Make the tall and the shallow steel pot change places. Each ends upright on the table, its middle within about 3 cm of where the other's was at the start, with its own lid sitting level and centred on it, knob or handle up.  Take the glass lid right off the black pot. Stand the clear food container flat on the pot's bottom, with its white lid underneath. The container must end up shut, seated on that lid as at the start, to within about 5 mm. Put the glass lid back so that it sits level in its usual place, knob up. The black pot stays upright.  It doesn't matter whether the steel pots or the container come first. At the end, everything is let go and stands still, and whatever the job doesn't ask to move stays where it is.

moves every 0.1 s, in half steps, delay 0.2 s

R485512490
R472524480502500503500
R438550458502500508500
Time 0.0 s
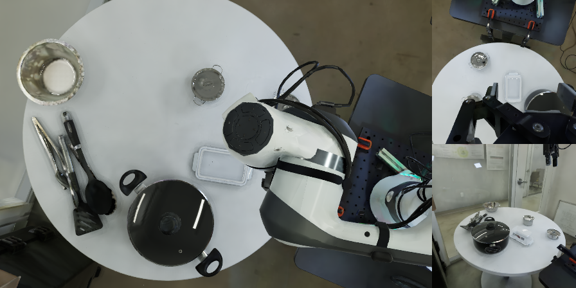C587 R537731255526596492485496401087e632651224

R408572436503502510500
R387592416503502512500
R373604408504502514500
R366608405504502514500
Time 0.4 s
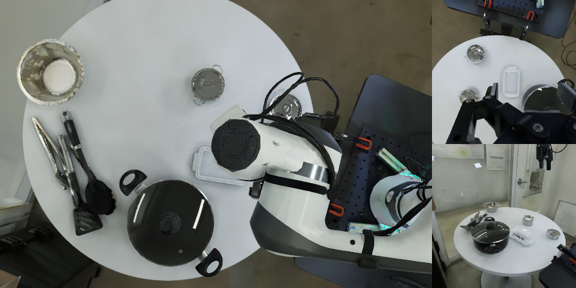C587 R525740246520598495487497401087e625652225

R365608406504504514500
R363606407501504513500
R360602409502504515500
R356600411504504514500
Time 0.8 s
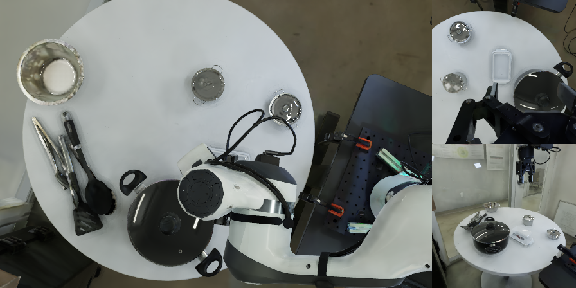C587 R509755233514599497487499401087e613653226

R353602413505504513500
R356608418506502515500
R358616422506502515500
R379630437507502512500
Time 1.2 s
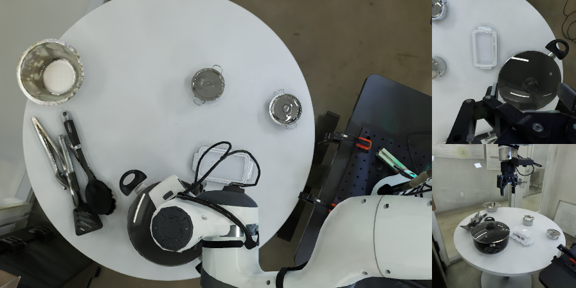C587 R488773218505600498486498401087e594659227

R396640450505502509500
R424632471505502504500
R445620486
R461588500
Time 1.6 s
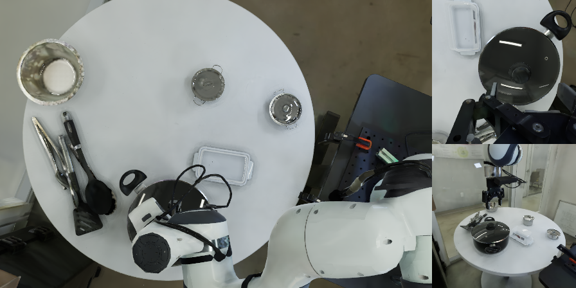C587 R476793209502600498485499401087e578668227

R471562506505500504500
R476530507505500504500
R481510507505500504500
R482498506505500504500
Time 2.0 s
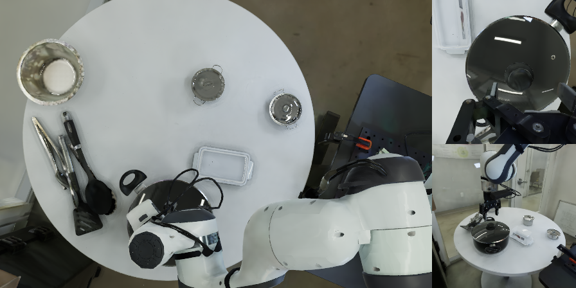C587 R474804209502600498485498401087e571674227

R482494506505500504500
R485496506507500503500
R488498507507500503500
R491500505
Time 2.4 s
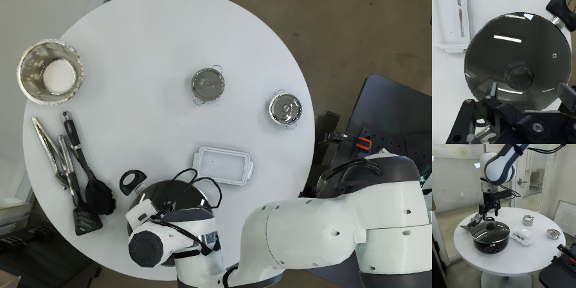C587 R473803209501600499485499401087e571674227

R494502501
R497502502
R497502502
hold
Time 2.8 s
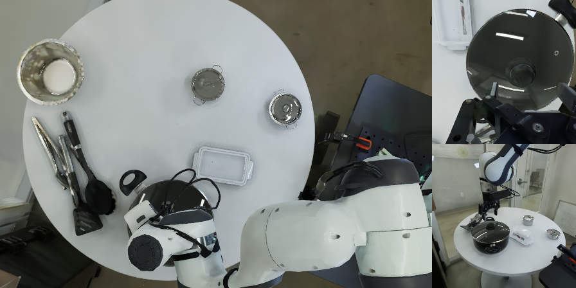C587 R472803209501600501485501401087e571675227

hold
hold
hold
hold
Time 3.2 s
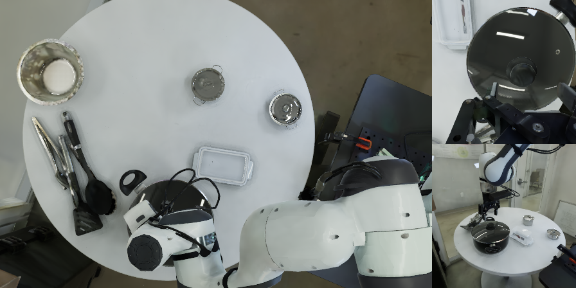C587 R472803209500600501485501401087e570675227

R502512499498500501484
R503526501498500501484
R504542500500500500487
R507552503
R505556501
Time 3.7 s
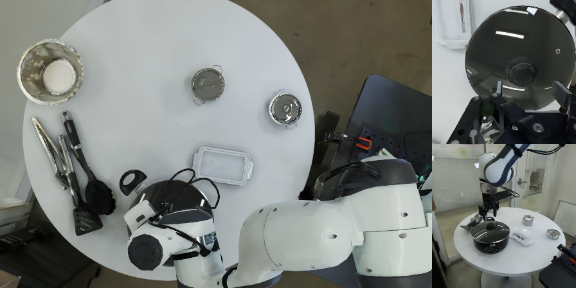C587 R472806209500600500485500401071e569676227

R505556501
R503546501
R502536499
R500520500
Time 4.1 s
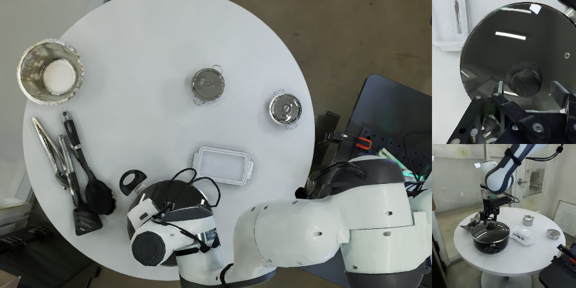C587 R472814210500600501485501401071e566679227

R498508501
hold
hold
hold
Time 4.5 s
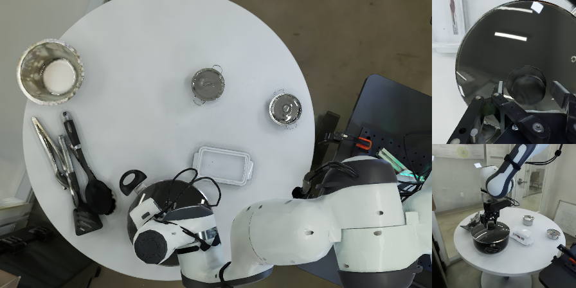C587 R472817210500600501485501401071e565681227

hold
hold
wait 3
R503500501500500500460
R502500499500500500460
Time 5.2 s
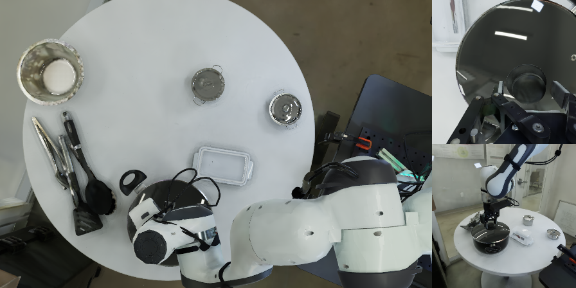C587 R472817210500600501485501401070e565681226

R502500499500500500460
R502500499500500500460
R503500501500500500460
R503500501499500498460
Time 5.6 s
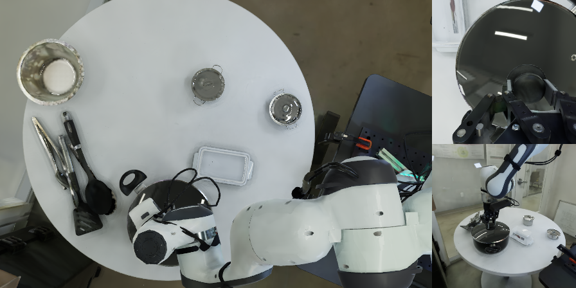C587 R472817209500600501485501401047e565681226

R503500501499500498460
R503500501499500498460
hold
hold
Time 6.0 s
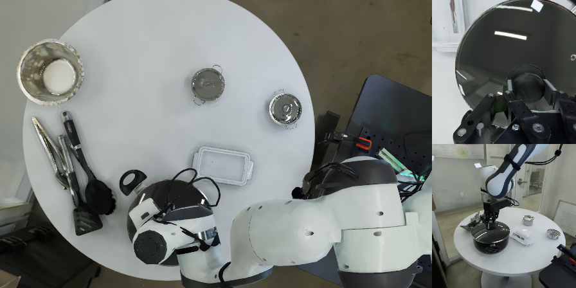C587 R472817210500600501485501401047e565681227

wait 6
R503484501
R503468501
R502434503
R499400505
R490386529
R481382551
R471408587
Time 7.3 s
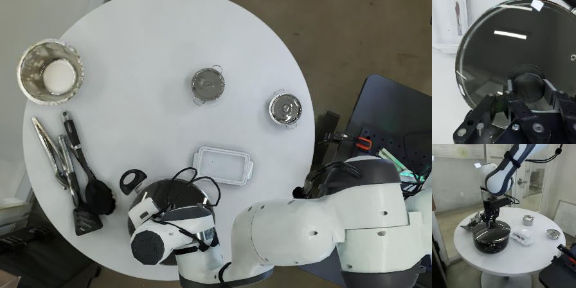C587 R472811211502600502485502401047e566679228

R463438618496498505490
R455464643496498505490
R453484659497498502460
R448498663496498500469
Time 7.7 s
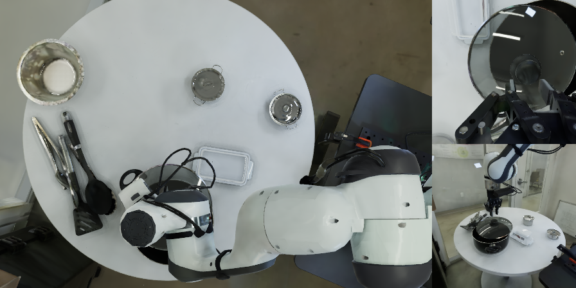C587 R468801228501600502484502401031e570676233

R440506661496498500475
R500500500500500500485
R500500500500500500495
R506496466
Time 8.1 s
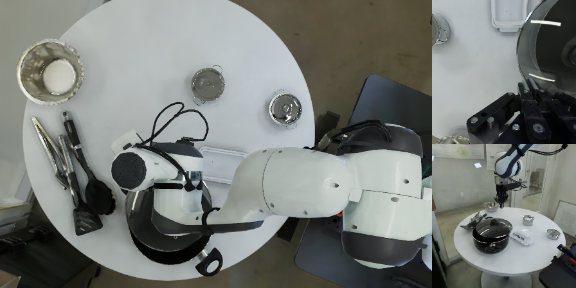C587 R464800254501600502483503401000e569678239

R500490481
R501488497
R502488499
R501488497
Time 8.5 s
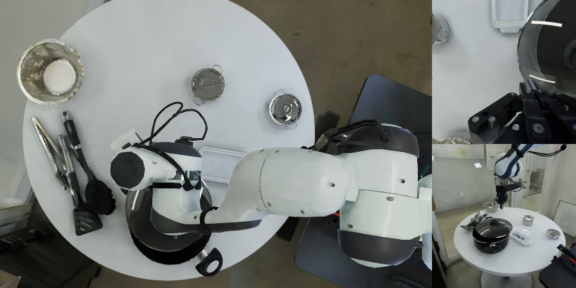C587 R465801250502600502485503401000e568679239

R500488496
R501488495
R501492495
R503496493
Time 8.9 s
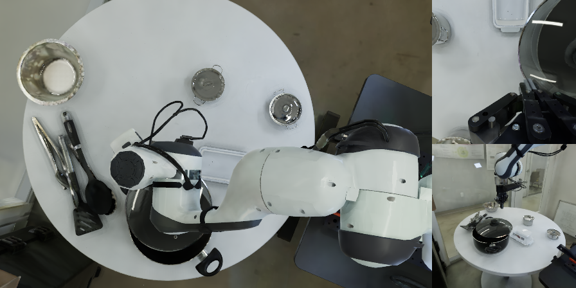C587 R465800250502600502485503401000e568678239

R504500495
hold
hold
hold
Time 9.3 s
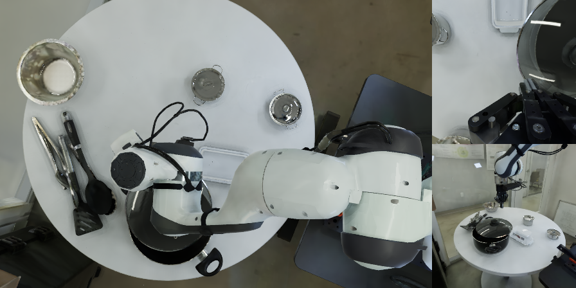C587 R465799249502600502484503401000e569678239

R496502500
R496500500
R496500500
R496500500
hold
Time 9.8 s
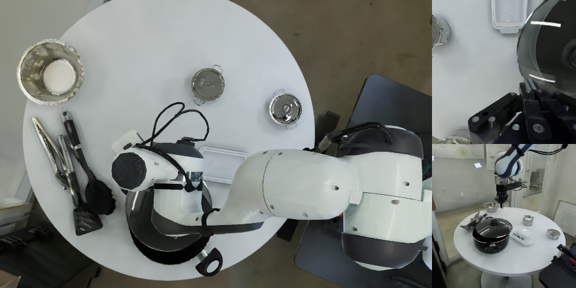C587 R465799249501600502484503401000e569677238

hold
hold
R503498482500500500540
R506494464498500501540
R514486422498500501540
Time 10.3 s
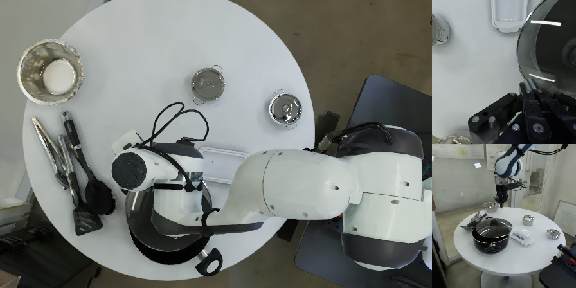C587 R465799249501600502484503401003e569677238

R522478389498500501540
R529470369498498501540
R533468364497498502540
R529486389497500502540
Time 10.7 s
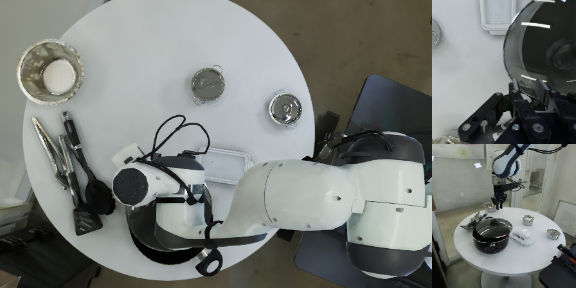C587 R466798236501600502484502401040e570675234

R525506417498500501537
R518524456498500501528
R512534481500500500519
R505526497500500500509
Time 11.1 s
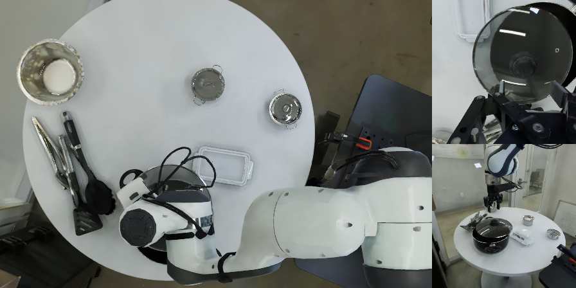C587 R470797220500600501485501401078e573672230

R498518501
R494512501
R492510502
R492510502
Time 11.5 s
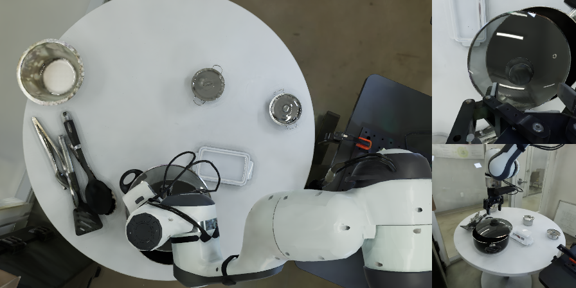C587 R472799220500600500484500401088e573672229

R492510502
R492508502
R492506502
R492504502
R492500502
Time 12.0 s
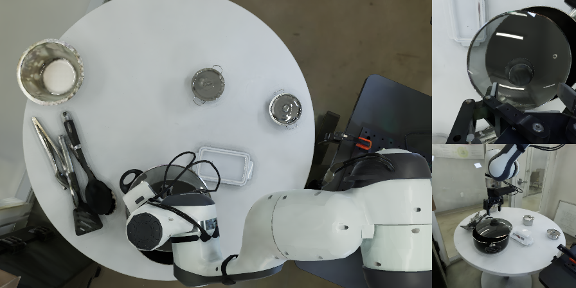C587 R472800220500600500484500401088e572673229

R494498501
R496498500
hold
hold
